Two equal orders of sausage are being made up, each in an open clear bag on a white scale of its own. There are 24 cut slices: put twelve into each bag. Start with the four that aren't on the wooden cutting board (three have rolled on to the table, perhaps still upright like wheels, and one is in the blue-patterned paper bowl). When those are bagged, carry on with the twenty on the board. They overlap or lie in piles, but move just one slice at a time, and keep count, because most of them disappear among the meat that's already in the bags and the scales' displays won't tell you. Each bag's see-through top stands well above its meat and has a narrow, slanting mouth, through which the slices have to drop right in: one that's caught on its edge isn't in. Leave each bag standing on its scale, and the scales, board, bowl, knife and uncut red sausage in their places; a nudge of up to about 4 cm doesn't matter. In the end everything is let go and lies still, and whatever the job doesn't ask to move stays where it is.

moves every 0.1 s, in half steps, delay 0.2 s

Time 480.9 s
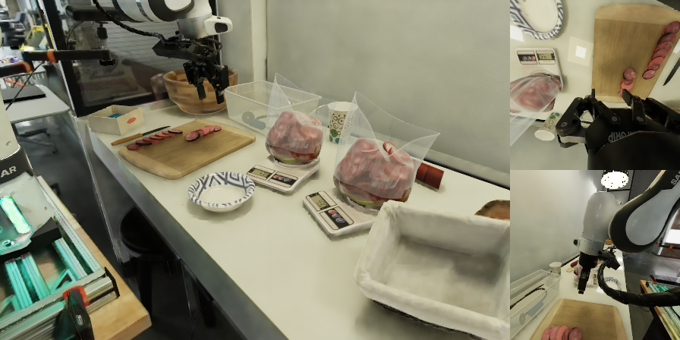C528 R464569473509599513421499561067e404433392

R391596584502504496500
R428592561
R461588542
R502554513
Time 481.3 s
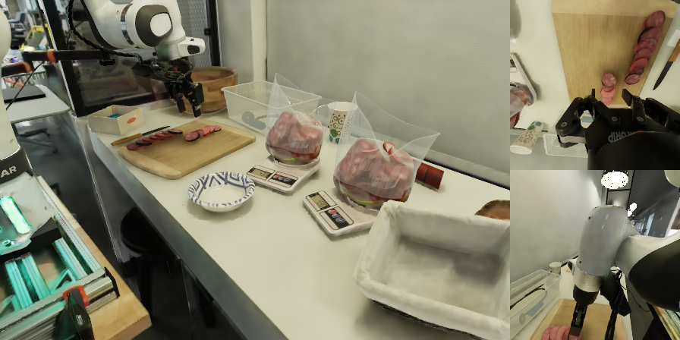C528 R446582486511598515423499564067e403438404

R528520495
R529498492
R518488495
R508490497499494498500
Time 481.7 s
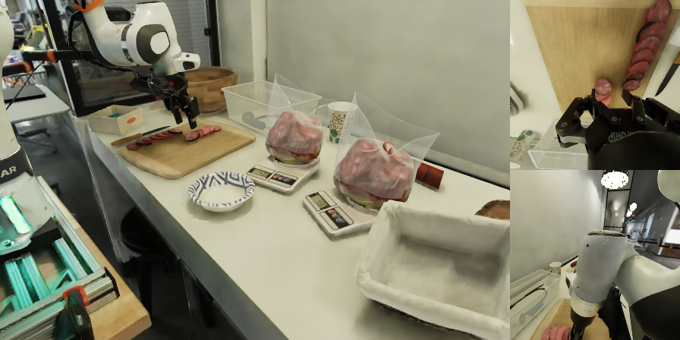C528 R444591488511598515424499565067e404442412

R499492496499492498500
R498492497499492498500
R498492497499492498500
R498492497
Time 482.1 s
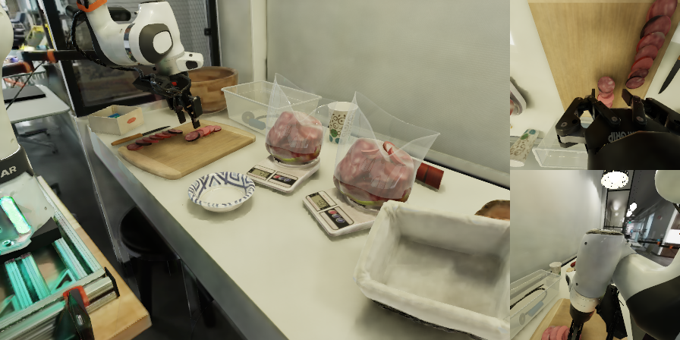C528 R445591488512598515425499566067e405442412

R498492497
R495494496
R494496495
R493500493
